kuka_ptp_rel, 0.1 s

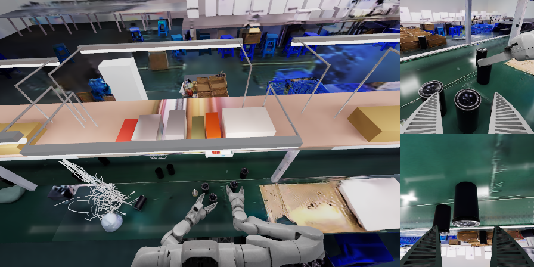R joints -51 -85 -73 -150 -107 -12 72, 453 -252 124, 82 -11 -56, 14 99 1, 98. L joints 106 28 26 -149 -5 40 -1, 366 -59 135, 70 -58 -42, -64 -77 0, 98. Camera -46 -21 1320, 66 1 -75, -2 -100 -3

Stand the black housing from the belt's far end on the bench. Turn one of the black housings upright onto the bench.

R: PTP_REL {A1 0.09, A2 -0.11, A3 0.05, A4 -0.27, A5 0.07, A6 0.08, A7 0.19}
R: GRIP(99.4)
L: PTP_REL {A1 0.02, A2 0.01, A3 0.05, A4 0.11, A5 0.04, A6 -0.13, A7 0.03}
L: GRIP(98.7)
